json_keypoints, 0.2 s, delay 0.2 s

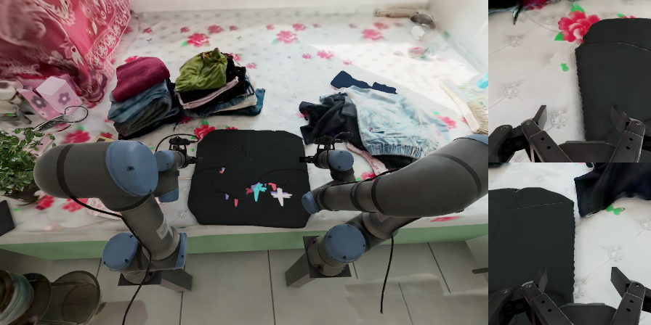R 426 -376 67, 57 4 -82, -2 -100 -6, 88. L 454 212 52, 56 -12 -82, -11 -99 7, 88. Camera -186 -26 992, 55 -2 -84, -4 -100 0
{"right": {"points": [358.1, -380.9, 165.1, 427.1, -322.0, 69.9, 425.4, -429.4, 63.1]}, "left": {"points": [387.6, 227.0, 150.5, 448.3, 159.1, 55.6, 460.6, 265.7, 48.2]}}

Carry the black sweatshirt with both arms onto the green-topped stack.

{"right": {"points": [344.0, -385.7, 151.6, 414.2, -326.8, 57.3, 411.9, -434.1, 50.0]}}
